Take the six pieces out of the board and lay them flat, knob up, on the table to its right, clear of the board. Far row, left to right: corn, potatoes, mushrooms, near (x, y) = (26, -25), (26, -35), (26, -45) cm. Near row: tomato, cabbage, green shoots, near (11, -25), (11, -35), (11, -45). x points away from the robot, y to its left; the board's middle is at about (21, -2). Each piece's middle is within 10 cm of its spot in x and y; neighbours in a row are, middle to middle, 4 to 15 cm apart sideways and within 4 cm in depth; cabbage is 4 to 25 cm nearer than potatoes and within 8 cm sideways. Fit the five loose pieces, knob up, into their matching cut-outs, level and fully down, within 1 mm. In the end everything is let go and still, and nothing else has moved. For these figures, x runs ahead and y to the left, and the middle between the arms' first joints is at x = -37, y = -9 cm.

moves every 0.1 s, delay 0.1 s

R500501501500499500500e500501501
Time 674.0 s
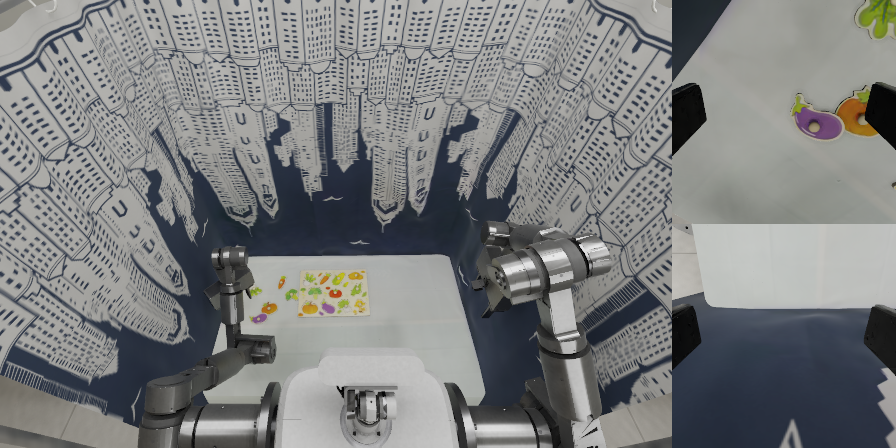C549 R609742373499600498502502600094e587607324 L400797402497600501573502568094e417770348

R499505502499495499500e500503505
R498510504498490497500e499506511
R497515507497485496500e498510516
R494519511496480496500e498513521
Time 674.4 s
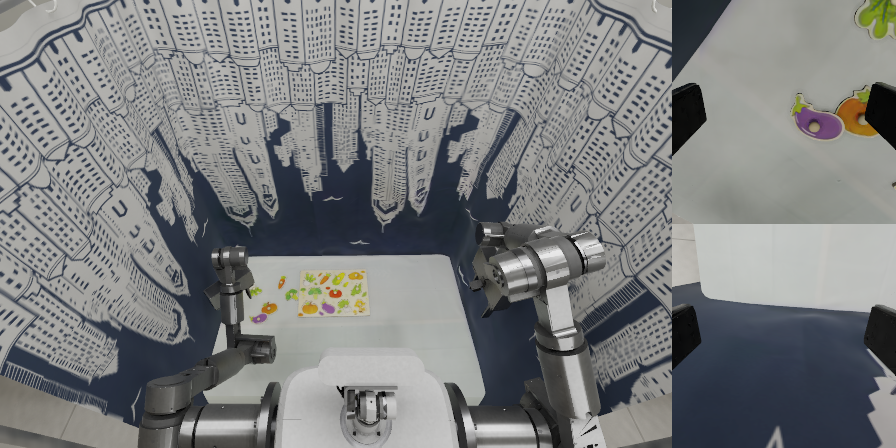C549 R609745375503600496491504599094e586609327 L400797402497600501573502568094e417770348

R491524514496476495500e498517525
R488528517496472495500e497520527
R483532520495469496500e496524530
R477535523495468497500e496528532
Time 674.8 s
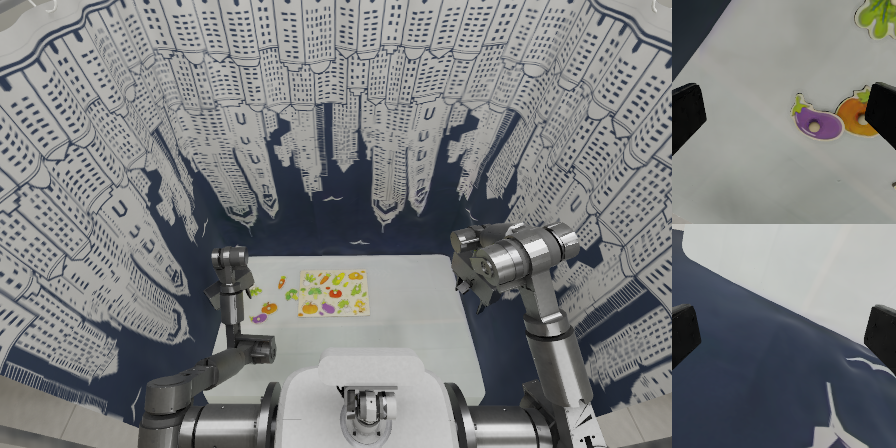C549 R605755382513599493454513588094e585617338 L400797402497600501573502568094e417770348

R470538525496466498500e495530531
R463541526497465500500e495533531
R456543525498464501500e495536530
R450543524499465502500e495537528
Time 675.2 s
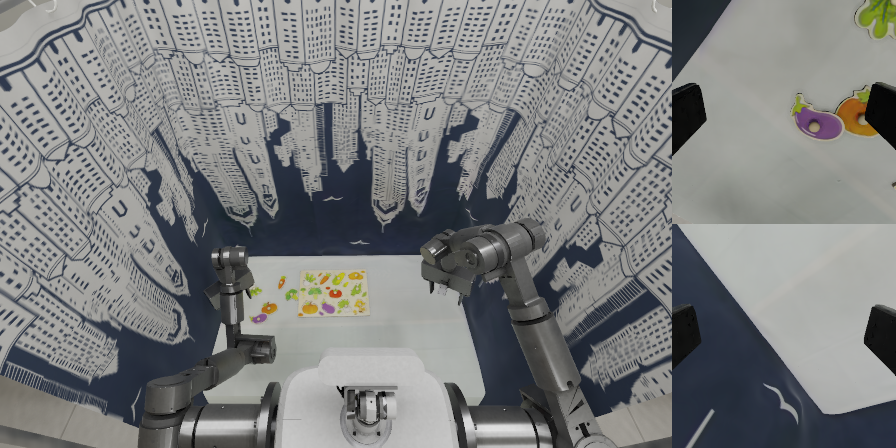C549 R593770393518598495420518557094e584629350 L400797402497600501573502568094e417770348

R443543523499466504500e494540526
R439542520500467505500e494540524
R437539516502469505500e494540521
R436535513503471506500e495539518
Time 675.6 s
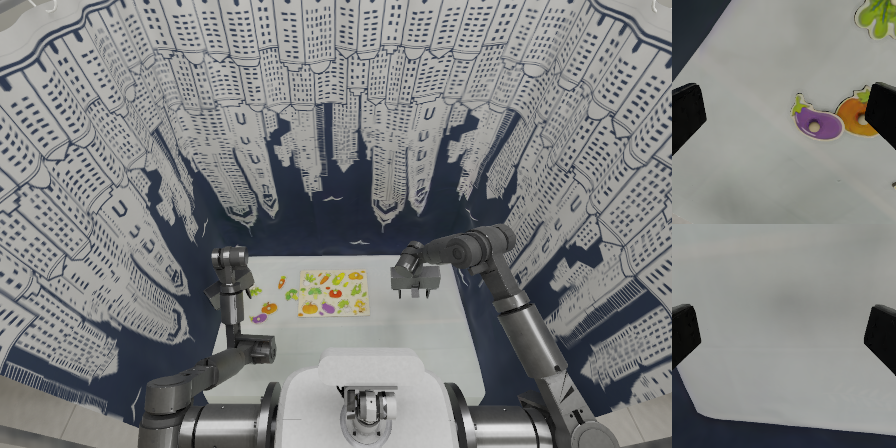C549 R566790405513599505401513502094e581647362 L400797402497600501573502568094e417770348

R436531510503474507500e495537515
R439526507503477507500e495536512
R444522505503480506500e495533510
R451518503504483506500e495529507
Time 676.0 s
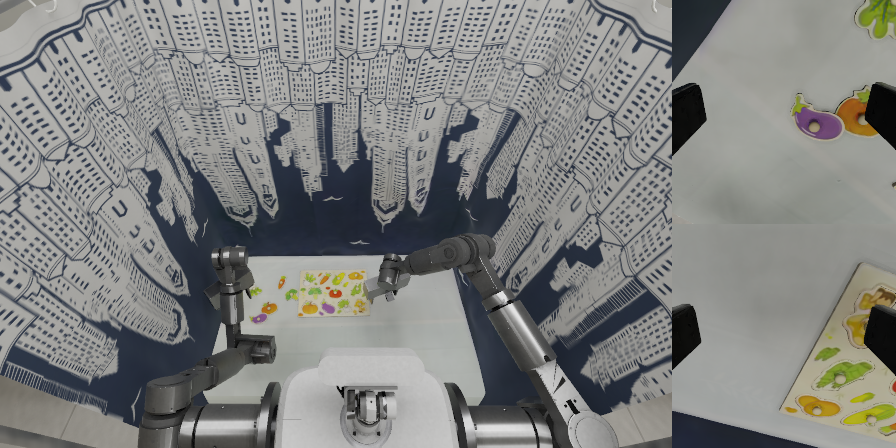C549 R539803411500599513407505464094e579663368 L400797402497600501573502568094e417770348

R458514501503486505500e497524505
R467509501503489504500e497520504
R477506501502492503500e499513502
R487503500501496502500e499508501
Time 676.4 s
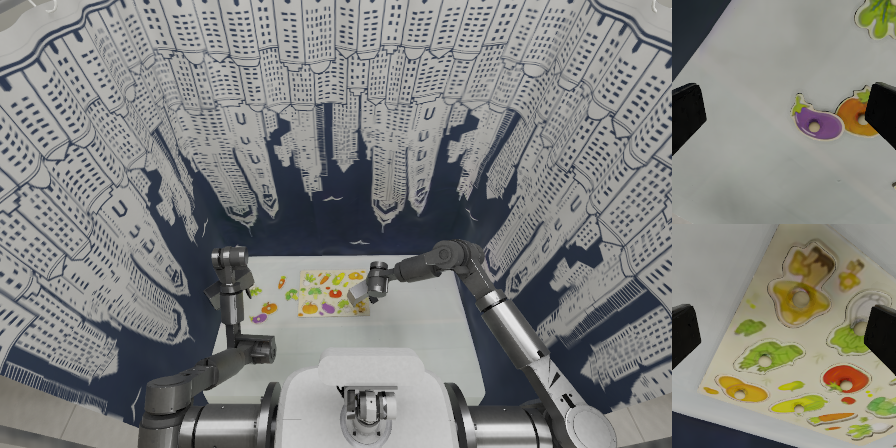C549 R522808412490598517416501446094e577673371 L400797402497600501573502568094e417770348

R495501500e500502500
hold
hold
hold
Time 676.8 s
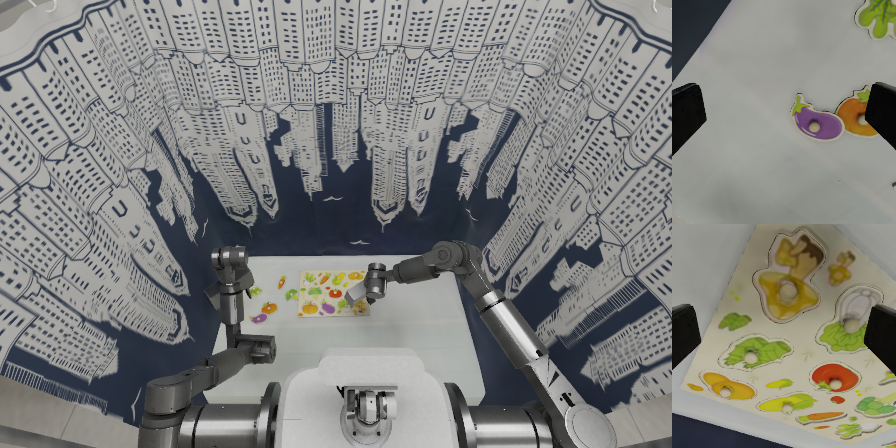C549 R520809412489598518417501444094e577675371 L400797402497600501573502568094e417770348

hold
R500502500500500500483
R499504499500500500483
R499504499500500500494e511512506
R500504500500500500481e515515507
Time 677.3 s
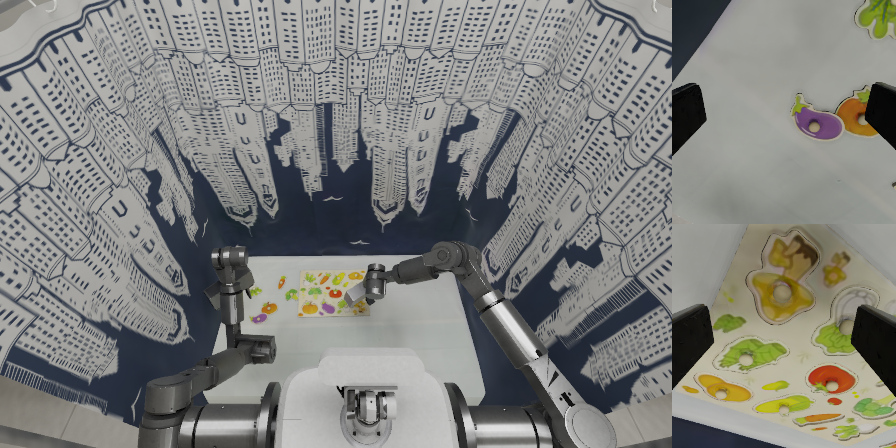C549 R519810412489598518417501444078e577676371 L400797402497600501573502568094e417770348

R501504500500500500482
R500503499500500500494
R499503499e510512504
R499503499500500500482e513515505
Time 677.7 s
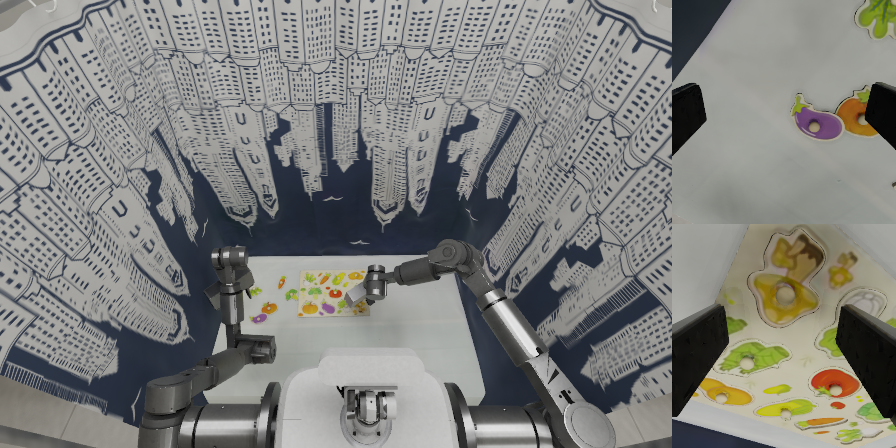C549 R519811412489598518417501444061e580680373 L400797402497600501573502568094e417770348

R500503500499500500482
R500502500499500500494
R500502500
R500502499e511512504
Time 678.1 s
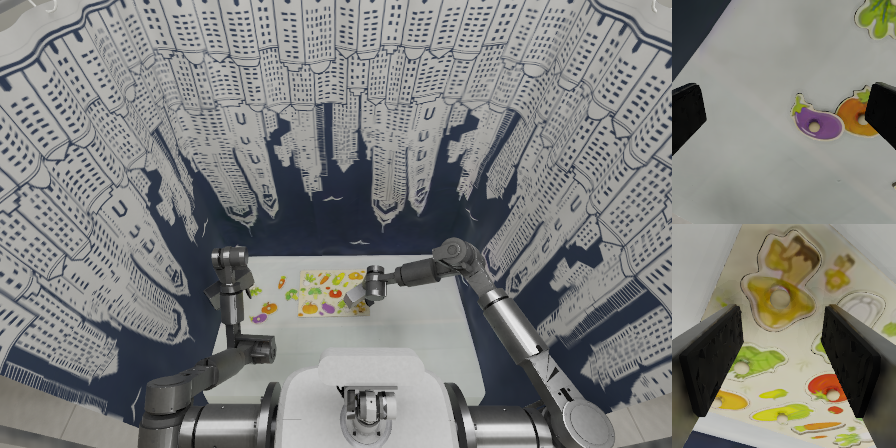C549 R519812412489598517417501444044e583684374 L400797402497600501573502568094e417770348

R500501500e513514504
R501502500500501500482
R500503499500500500482
R500503499500500500495
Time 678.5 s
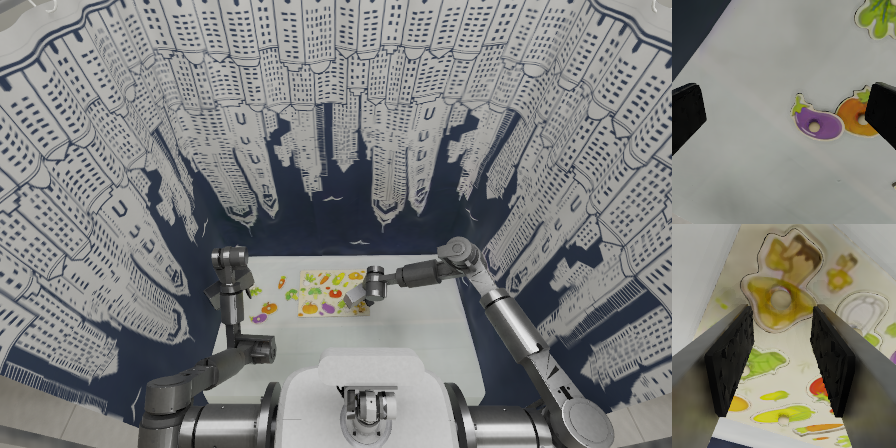C549 R519813412489598517417501444031e586688375 L400797402497600501573502568094e417770348

R500502500e509512502
R500502500e510514503
R500503500
R501501500
